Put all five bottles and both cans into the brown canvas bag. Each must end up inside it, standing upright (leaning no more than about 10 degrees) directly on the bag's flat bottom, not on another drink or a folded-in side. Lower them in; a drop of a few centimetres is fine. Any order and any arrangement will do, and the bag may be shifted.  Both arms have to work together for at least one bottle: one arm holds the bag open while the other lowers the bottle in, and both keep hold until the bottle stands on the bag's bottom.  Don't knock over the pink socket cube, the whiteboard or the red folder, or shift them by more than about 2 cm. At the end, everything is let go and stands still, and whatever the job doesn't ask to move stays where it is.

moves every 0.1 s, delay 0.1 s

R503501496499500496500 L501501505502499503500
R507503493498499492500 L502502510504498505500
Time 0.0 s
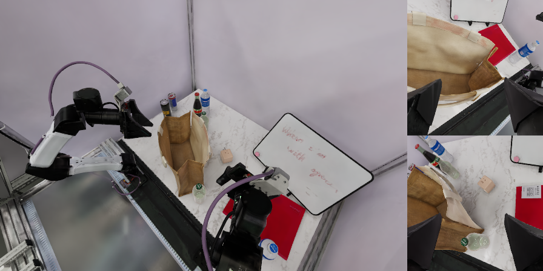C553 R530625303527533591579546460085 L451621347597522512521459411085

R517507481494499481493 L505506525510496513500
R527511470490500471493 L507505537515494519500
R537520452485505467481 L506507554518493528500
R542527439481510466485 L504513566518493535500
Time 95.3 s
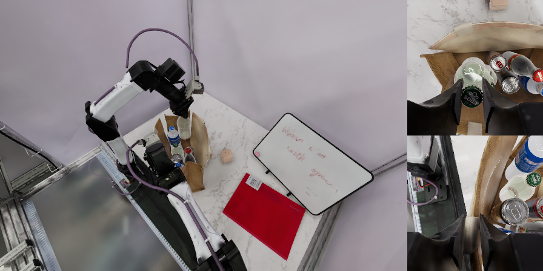C553 R450660333453555569583500556017 L482634377558581513521501402025

R501505500
R501505500
R501505500
R501505500
R501505500 L500504500
R501505500 L501509500
R501505500 L502522500
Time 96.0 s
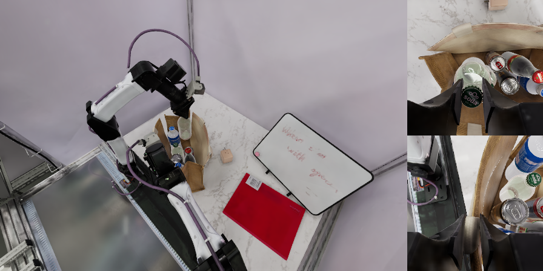C553 R450660333453555569583500556017 L483636377557581513521500402025

R501505500 L501530499
R501505500 L498533497
R501505500 L497529497502500495490
R501505500 L495526498503500493490
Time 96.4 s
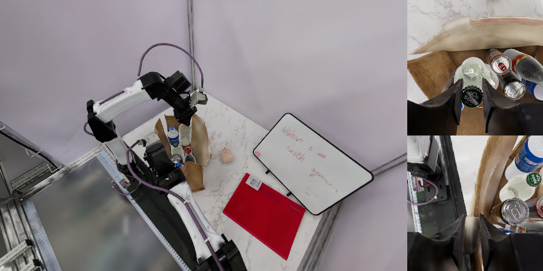C553 R450660333453555569583500556017 L483649377553584510521499402025

R501505500 L494525498503500493490
R501505500 L494528498503499494490
R501505500 L495531499502499495490
R501505500 L496534500502499496490
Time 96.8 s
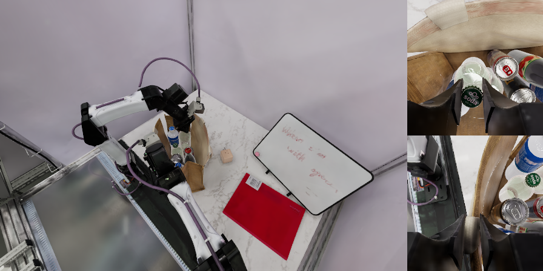C553 R450660333453555569583500556017 L481661376555583511521499402025

R501505500 L496535501501499497490
R501505500 L496529502501499497490
R501505500 L496524502502499497490
R501505500 L496518502502499497490
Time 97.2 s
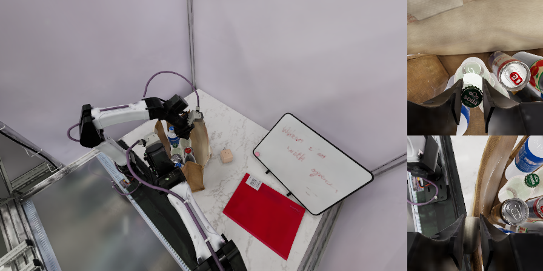C553 R450660333453555569583500556017 L481674376556582511521498402025

R501505500 L496515502502499498490
R501505500 L497511502502499498490
R501505500 L496514501
R501505500 L495514500
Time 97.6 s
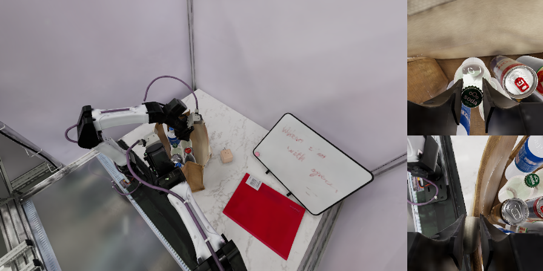C553 R450660333453555569583500556017 L481677376560579512521499402025

R501505500 L494514500
R501505500 L495515500500499504490
R501505500 L494515500500499504490
R501505500 L494515500500499504490
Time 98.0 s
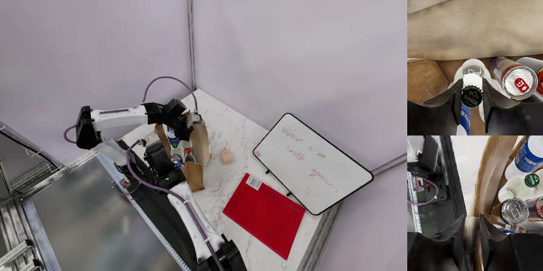C553 R450660333453555569583500556017 L481677376561578512521499402025

R501505500 L493515500500499504490
R501505500 L493515500500499505490
R501505500 L493515500499499506490
R501505500 L492515499499499506490
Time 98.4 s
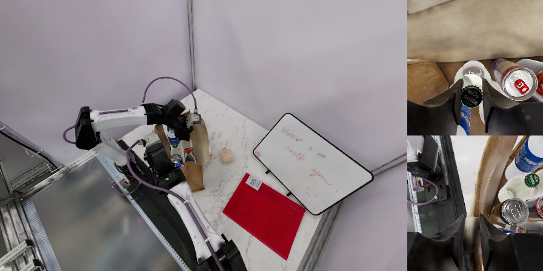C553 R450660333453555569583500556017 L482677376562577513521500402025

R501505500 L492515499499499506490
R501505500 L492514499499499506490
R501505500 L492515499498499506490
R501505500 L492515499498499507490
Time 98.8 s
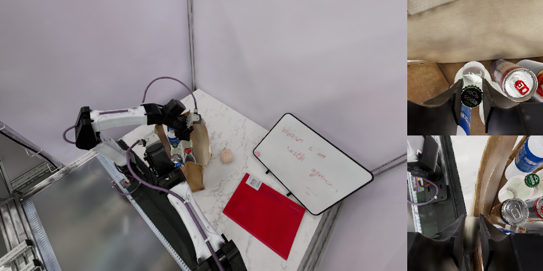C553 R450660333453555569583500556017 L482677376563577513521500402025

R501505500 L492515498498499507490
R501505500498499498523 L491515498498499507490
R501505500498499498523 L491514499498499506490
R501505500498499498522 L491514499498499506490
R502504499 L491515498498499507490
R502503499 L491515498498499507490
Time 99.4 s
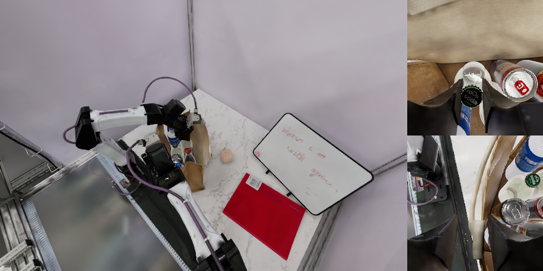C553 R450660333453555569583500556039 L482677376563577513521500402025

R502502499 L491514498498499507490
R502501499 L491514498498499507490
R502500499 L491515498498499507490
L491515499498499507490
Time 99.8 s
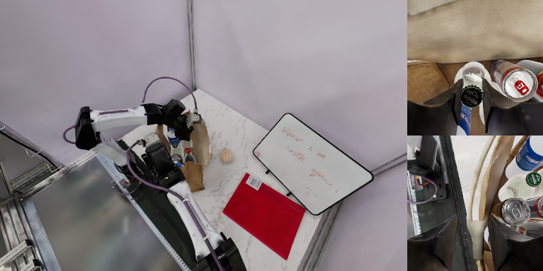C553 R450661333454557568583500556040 L482677376563577513521500402025

R500493499 L491514498498499506490
R500486499 L491514498498499506490
R499471499 L491514498498499507521
R499456500 L491514498498499507521
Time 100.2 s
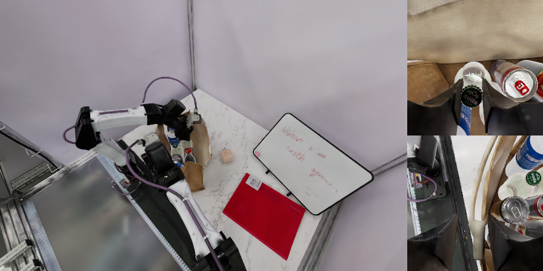C553 R451661333455559567582499557040 L482677376563576513521500402025

R498437499506500505508 L491514498498499507520
R498418500511500510508 L493506498499500504500
R501413497515501514513 L495488498
R505413495518501516508 L496480498
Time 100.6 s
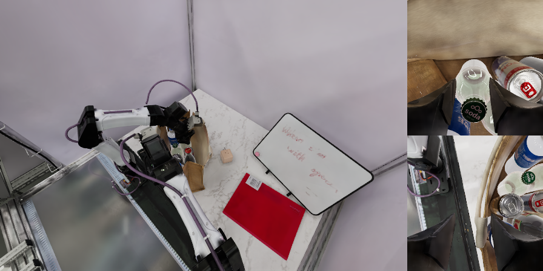C553 R451650332455562564582500558049 L481682376559580512521499402045

R518427494518504514510 L496465498
R530436496519508513506 L498449499
R549450500521514511500 L503440491499503496500
R561467501522518510500 L506441483498506493500
